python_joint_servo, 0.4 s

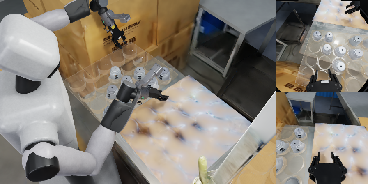R joints 20 -11 -36 -98 27 67 -43, 514 70 174, 76 17 -63, 30 -95 9, 41. L joints -16 79 10 -79 -17 24 -76, 434 484 195, 35 -32 -88, -79 -61 -9, 41. Camera 167 -542 1045, 21 59 -78, 94 -34 0
right.servo_j([0.347, -0.185, -0.625, -1.716, 0.476, 1.168, -0.747])
right.gripper.move(0.041)
left.servo_j([-0.275, 1.372, 0.171, -1.374, -0.302, 0.421, -1.326])
left.gripper.move(0.041)

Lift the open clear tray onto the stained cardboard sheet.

right.servo_j([0.520, -0.190, -0.803, -1.554, 1.024, 1.125, -1.176])
right.gripper.move(0.040)
left.servo_j([-0.613, 1.416, 0.620, -1.292, -0.248, 0.303, -1.389])
left.gripper.move(0.040)
